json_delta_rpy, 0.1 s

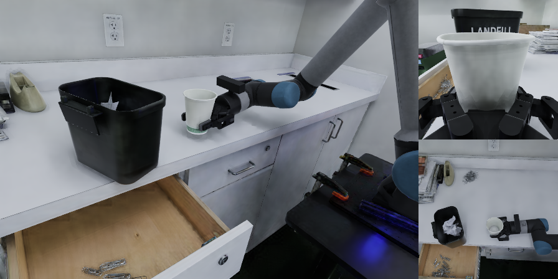R 482 371 48, -4 99 -17, 100 4 0, 66. Camera 30 754 329, 62 -61 -49, -66 -75 11

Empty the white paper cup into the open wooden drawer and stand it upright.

{"arm": {"position": {"x": -1.4, "y": -0.4, "z": 0.7}, "grip": 0.78}}
